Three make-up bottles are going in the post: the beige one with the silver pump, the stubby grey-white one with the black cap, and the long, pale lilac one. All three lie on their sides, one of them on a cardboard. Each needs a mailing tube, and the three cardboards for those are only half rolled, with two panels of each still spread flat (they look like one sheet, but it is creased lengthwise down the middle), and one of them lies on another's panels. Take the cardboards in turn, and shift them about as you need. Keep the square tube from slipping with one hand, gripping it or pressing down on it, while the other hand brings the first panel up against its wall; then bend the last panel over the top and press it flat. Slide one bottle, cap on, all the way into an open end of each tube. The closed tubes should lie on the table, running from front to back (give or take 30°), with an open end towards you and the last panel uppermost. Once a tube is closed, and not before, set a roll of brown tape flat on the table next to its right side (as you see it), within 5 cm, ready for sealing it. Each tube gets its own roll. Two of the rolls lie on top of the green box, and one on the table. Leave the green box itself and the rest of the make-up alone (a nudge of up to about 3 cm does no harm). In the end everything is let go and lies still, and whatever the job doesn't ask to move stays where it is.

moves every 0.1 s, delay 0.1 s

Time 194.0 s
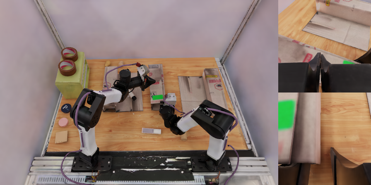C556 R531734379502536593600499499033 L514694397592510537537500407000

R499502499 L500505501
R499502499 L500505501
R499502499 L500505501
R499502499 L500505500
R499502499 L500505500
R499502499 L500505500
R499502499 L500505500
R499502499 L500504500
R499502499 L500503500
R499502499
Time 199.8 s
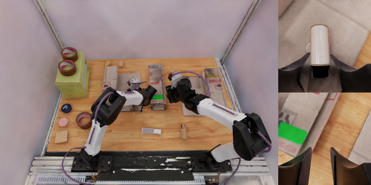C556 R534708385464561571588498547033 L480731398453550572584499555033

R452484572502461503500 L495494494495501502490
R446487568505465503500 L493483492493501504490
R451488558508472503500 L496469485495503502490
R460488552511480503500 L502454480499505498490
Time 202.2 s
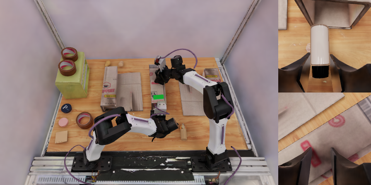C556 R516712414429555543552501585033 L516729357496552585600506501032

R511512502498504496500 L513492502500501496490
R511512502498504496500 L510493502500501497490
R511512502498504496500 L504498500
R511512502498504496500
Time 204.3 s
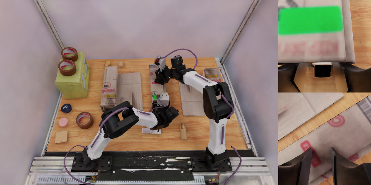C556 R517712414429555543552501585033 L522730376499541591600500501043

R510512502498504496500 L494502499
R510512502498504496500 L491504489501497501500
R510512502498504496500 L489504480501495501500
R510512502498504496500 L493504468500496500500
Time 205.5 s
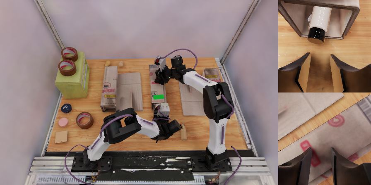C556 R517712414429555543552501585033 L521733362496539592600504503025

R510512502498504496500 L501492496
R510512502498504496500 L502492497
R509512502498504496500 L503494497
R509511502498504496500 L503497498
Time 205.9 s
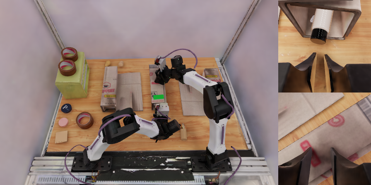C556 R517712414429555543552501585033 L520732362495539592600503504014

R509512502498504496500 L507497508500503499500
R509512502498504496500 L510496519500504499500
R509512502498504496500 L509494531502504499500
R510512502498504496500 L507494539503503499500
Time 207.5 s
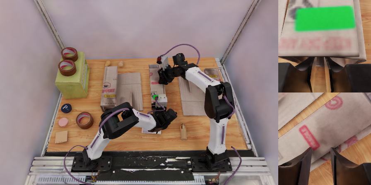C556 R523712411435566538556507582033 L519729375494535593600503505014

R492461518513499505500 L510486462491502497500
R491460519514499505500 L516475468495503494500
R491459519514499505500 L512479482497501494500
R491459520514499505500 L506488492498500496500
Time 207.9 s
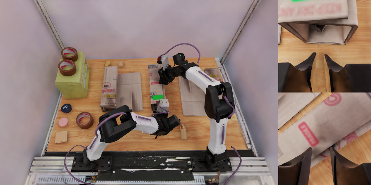C556 R523711410436567537557508582033 L520728363496544590600505502014

R491461519514499505500 L503495497498499497500
R493468515512499505500 L502496499
R494477509508499503500 L503495500
R496485505505499502500 L504495500
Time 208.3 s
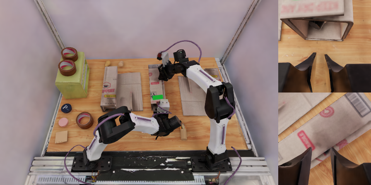C556 R522705414434562543557503582033 L520727362495546589600504503014

R497492502503499502500 L505494501
R498499499 L504494501
R498502497 L503495501
R499505496 L501497501
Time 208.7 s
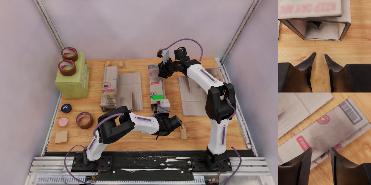C556 R521701416433559546556499583033 L521727362496546589600503503014

R499508495497500500500
R500508495497500499500
R500507496
R501505497
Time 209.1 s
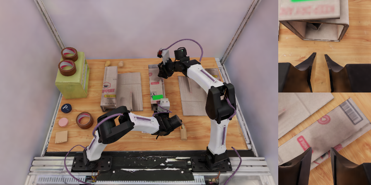C556 R521701416433558546556500583033 L521726362497546589600502503014

R502504498
R501504498
R501503499
R501502499
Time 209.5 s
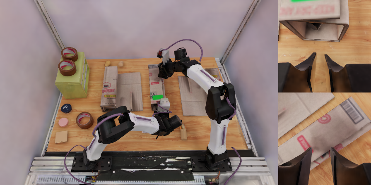C556 R521701416433559545556500583033 L521726362497546589600502503014

R501502499
R501502499
hold
hold
hold
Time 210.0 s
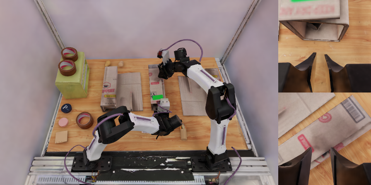C556 R522702415433559545556501583033 L521726362497546589600502503014

R509495499504507502500
R517489496507513503500
R531487476508518504500
R540479465511521504500
R550478454511523505500
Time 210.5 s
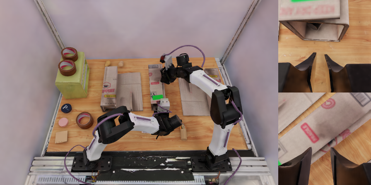C556 R527705406437561549563502578033 L521726362497546589600502503014

R556480452511524505500
R559488452509523504500 L492492496498501506485
R560497451507521503500 L485484493496501511485
R562502453505520503500 L497457494496505507492
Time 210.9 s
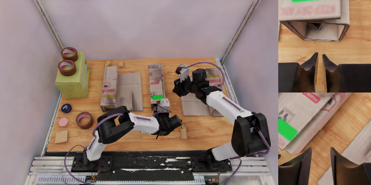C556 R544701385447555565577499563033 L520726361496547588600503503004

R564504455505519503500 L512432497497508500500
R564503458505519504500 L524424500496517495500
R562505457504517504500 L527429501495524494500
R560504458505515504500 L518457503493534499500
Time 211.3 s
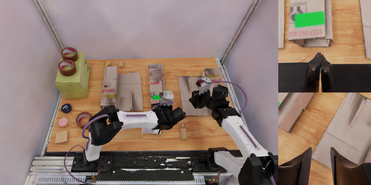C556 R566699370463547580590497544033 L525706362505548588600499495000

R560503460506514504500 L515479506492541501500
R563498469510515500500 L513495509492547501500
R565494476513515497500 L512504509492552501500
R565504486512514495500 L517500513497554498500
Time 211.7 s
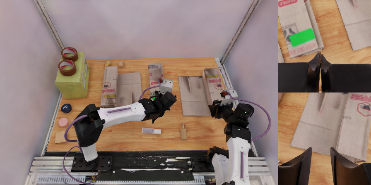C556 R590696358485535593598494518033 L525695367532554578594495465000

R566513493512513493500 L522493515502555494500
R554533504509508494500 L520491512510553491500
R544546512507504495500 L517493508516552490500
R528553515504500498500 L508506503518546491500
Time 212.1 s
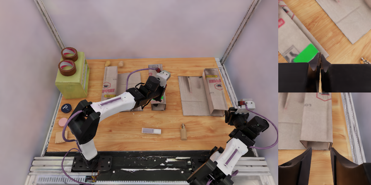C556 R610702354506529596600492496033 L524694376558555560575491435000

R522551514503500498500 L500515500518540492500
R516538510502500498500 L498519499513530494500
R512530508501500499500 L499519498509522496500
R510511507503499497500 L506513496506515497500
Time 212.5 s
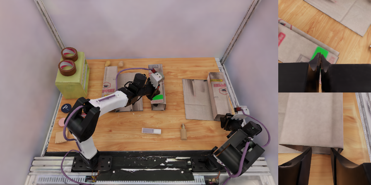C556 R613728355502537593600504496033 L520698381579544542548497413000

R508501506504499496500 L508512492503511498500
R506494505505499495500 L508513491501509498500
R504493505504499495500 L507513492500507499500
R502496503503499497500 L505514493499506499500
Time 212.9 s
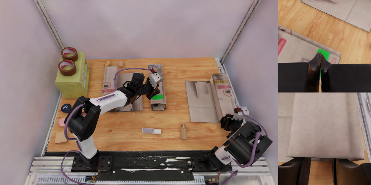C556 R615730356504536593600503495033 L520697382583540539542500409000

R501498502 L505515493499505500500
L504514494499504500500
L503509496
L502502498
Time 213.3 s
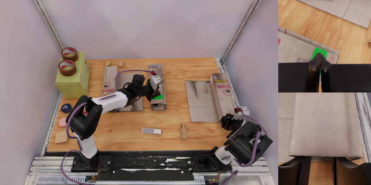C556 R616729357504534594600501495033 L521701380584541535539499408000

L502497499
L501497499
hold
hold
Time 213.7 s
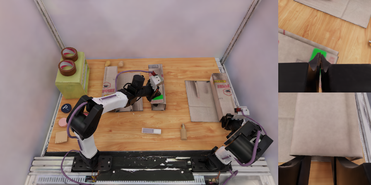C556 R616729357504534594600500496033 L521701380585540535538499407000

R499502499
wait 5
R494503486499496501500
R487505473499493502500
R504502468499496501500
R518499472500499500500
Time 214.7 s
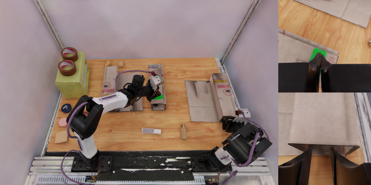C556 R617729352504534594600500496033 L521701380585540535538499407000

R527500483500500502500
R532499493500500502500
R520497500
R509497502
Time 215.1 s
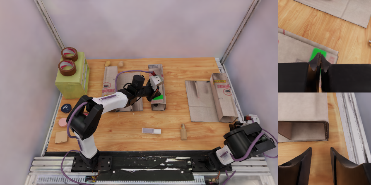C556 R625730346508535593600501491033 L521701380585540534538499407000

R500496502
R499496503
R500496502
R500496502
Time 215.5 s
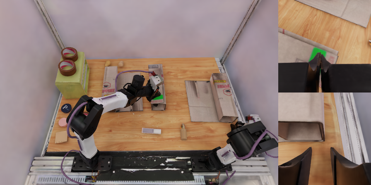C556 R627730346507535594600500493033 L521701380585540534538499407000

R501496502
R501496502
R500498501
hold
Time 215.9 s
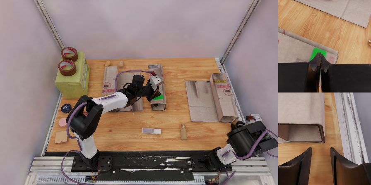C556 R627730347505534594600501494033 L521701380585540535538499408000

hold
hold
hold
R509497508501503498500
R517495516501505496500
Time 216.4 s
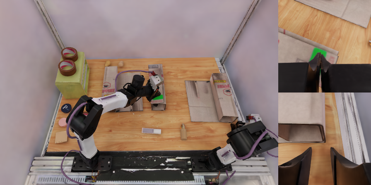C556 R627730347505534594600502494033 L521701380585540535538499408000

R517498523501505497500
R512503528500504498500
R506506527499502499500
R502507525499500499500
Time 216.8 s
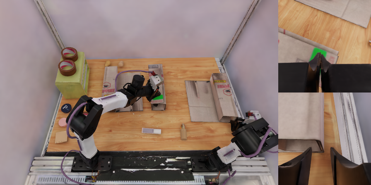C556 R628730353504533594600502495033 L521701380585540535538499408000

R505503517
R508501510500503498500
R509499504500504498466
R509500503499504498466
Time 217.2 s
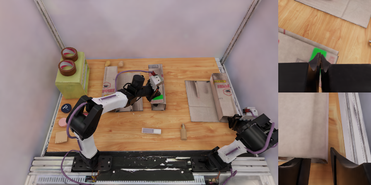C556 R627731357501533594600503498027 L521701380585540535538499408000

R507501502499504498479
R505502502499503499494
R505501501499503499494
R505501501499503499494
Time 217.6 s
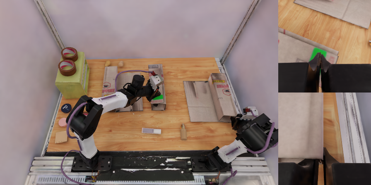C556 R627731358502533594600502497006 L521701380585540535538499408000

R493495504500503512495
R481488508500503526495
R472478518503502535495
R467469526507501539495
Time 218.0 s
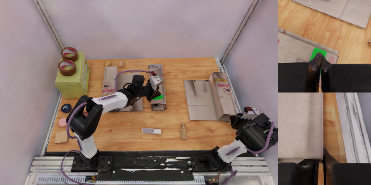C556 R627731359503534594599508494006 L521701380585540535538499408000

R460471532509499541495
R458473535510499541495
R453482533508496538495
R449491528506495536495
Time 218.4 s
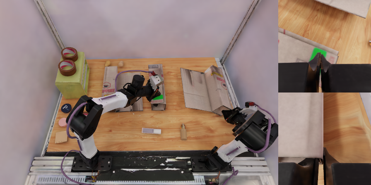C556 R614727368491531595586550492006 L521701380585540535538499408000

R454495518504494528495
R462497510503494520495
R477493504503496511495 L510502506500498500500
R487493501504497506495 L519504511500495500500
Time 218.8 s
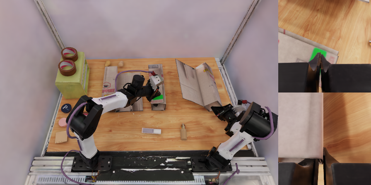C556 R603729374480528594570571494006 L521701380585540535538499408000

R492492498504498503495 L540510514500495500500
R494493498504497501495 L559515515499497500500
R494492497504497500495 L567521513
R494492497504497499495 L565523509
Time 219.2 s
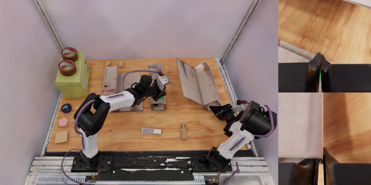C556 R601729375479527594565575493006 L532704382584542536539500408000

R495493498504497499495 L560521508499497499500
R496493499503497499495 L558517508500497498500
R497493500503497498495 L556515508500498498500
R497494500503497499495 L552517506
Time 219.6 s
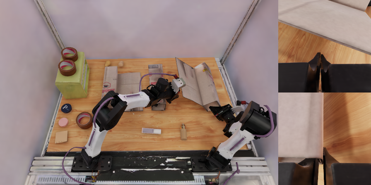C556 R600728374478526594565576494006 L551711382584543535538501408000

R498494501502498499495 L542516505499499498500
R498494500502498499495 L534518502499500499500
R504503500500501488495 L520519499
R512513500497505476495 L512513501
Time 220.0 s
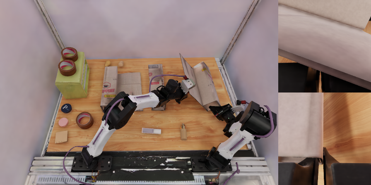C556 R599727374477524594566575497006 L563713383585540535537501407000

R511517500496506464495 L508508503
R508518499494507456495 L509507504498498500500
R506515499495507452495 L513510503
R508513500495507450495 L515512502
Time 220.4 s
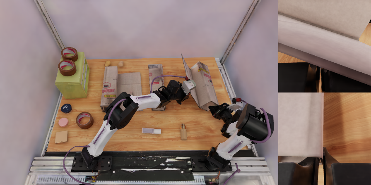C556 R598727375482527595582557499006 L564715383585541534537501407000

R505516499495507455495 L516513500
R502518498493506460495 L515513499498500500500
R501519495493505471495 L511511500
R501521493492505480495 L508509501
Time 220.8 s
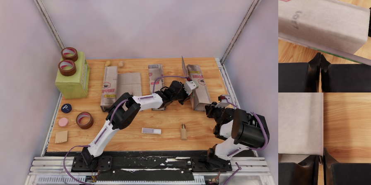C556 R592728376492531595599514504006 L568716383585541534537501407000

R507521491492506488495 L507507502
R510520491492507493495 L507506502
R511520491491507496495 L494503498497500501500
R511520491491507497495 L480502493496502503500
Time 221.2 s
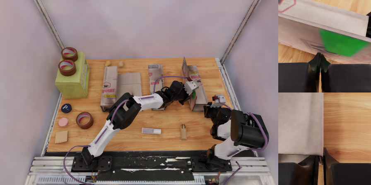C556 R591729376494531595600503506006 L568717383584541535537501407000

R510520491491507498495 L476483501496501501500
R510520491491507498495 L477460509498501498500
R510520491491507498495 L491436523502499493500
R510519492492507498495 L501426530504497491500
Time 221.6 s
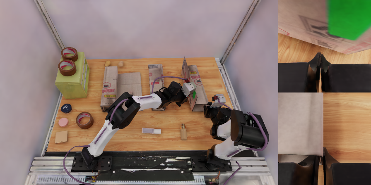C556 R591729376494531595600502505006 L563719383582547532538498407000

R509517492493506498495 L524434529507498488500
R508513493494505498495 L540451523507500488500
R507509494495504499494 L542491515504501492500
R506510494495504500494 L536534507499502498500
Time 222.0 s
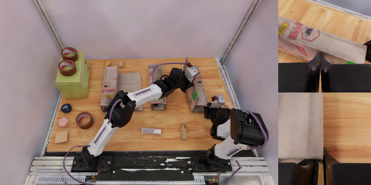C556 R592731375497534594600501503006 L569697393587532538540502408000

R504509494495503500495 L524558497496502504500
R503509494495502500495 L517553495496501504500
R503509494496502500495 L512534496
R502509494496502501495 L510521498499500500500
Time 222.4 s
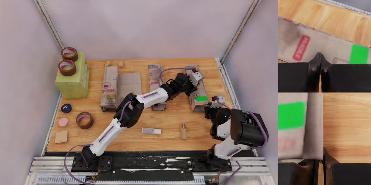C556 R593731375499534594600500501006 L578709394588532536538501407000

R501509495496501501495 L506519499
R500509495496501501495 L503519499
R500509495496501501529 L500519498498500502500
R500508495496501501529 L500519498498500503500
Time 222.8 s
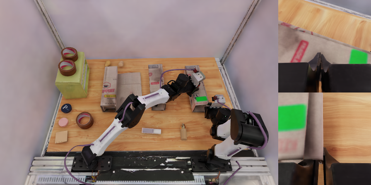C556 R593731375499535594600500501008 L581710394588530536538501407000

R500507496497501501524 L499519498498500503500
R494499501501497502500 L499518498498500503500
R492499501501496502500 L499518498498500503500
R493499501501496502500 L499518498497500503500
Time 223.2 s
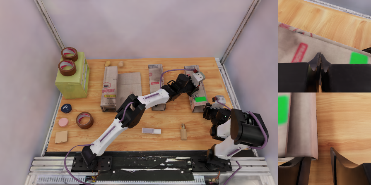C556 R595734374504538592600498496033 L581710394588529536538501407000

R493499501501496502500 L498517497497500503500
R494499501501496502500 L498517497497500504500
R494499501501496502500 L497517497497500504500
R494499500501496502500 L497516497497500504500
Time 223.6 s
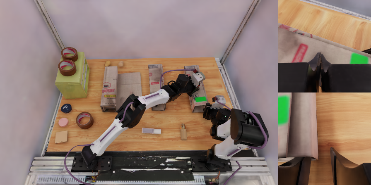C556 R595734374504538592600498496033 L581710395589528537538501407000

R492499501501496502500 L497516497497500504500
R492499501501496502500 L497516497497500504500
R492499501500496502500 L497516497497500504500
R494499500500496502500 L497516497497500504500
R494499500500497502500 L497516497497500504500
R489510482491495504500 L497516497497500504500
R483521463482493505500 L497516497497500504500
R486518450478495505500 L497516497497500504500
R490515445477497505500 L497516497497500504500
R496505449481503505534 L497516497497500504500
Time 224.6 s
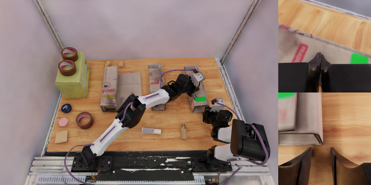C556 R593736367501547588600500499033 L581710395589528537538501407000

R498500451483508505534 L497516497497500504500
R493492458488510502524 L497516497497500504500
R490484463491512500500 L497516497497500504500
R482469474499510498500 L497516497497500504500
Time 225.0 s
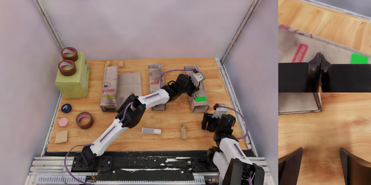C556 R592735351505562579600502492067 L581710395589528537538501407000

R476455482505508497500 L497516497497500504500
R476447489509509498500 L497516497497500504500
R479449491511511499500 L497516497497500504500
R483458491510513502500 L497516497497500504500
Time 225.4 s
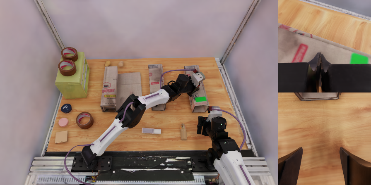C556 R581727342506562578600497495067 L581710395589528537538501407000

R484462492512515504500 L497516497497500504500
R483464494513515507500 L497516497497500504500
R478465495514515510500 L497516497497500504500
R470470494513514514500 L497516497497500504500
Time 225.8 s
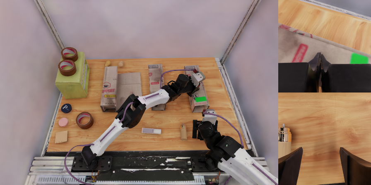C556 R573723335508563578600493496067 L581710395589528537538501407000

R461474494512513517500 L497516497497500504500
R453485489510509516500 L497516497497500504500
R447495485508506514500 L497516497497500504500
R454499488507505512500 L497516497497500504500
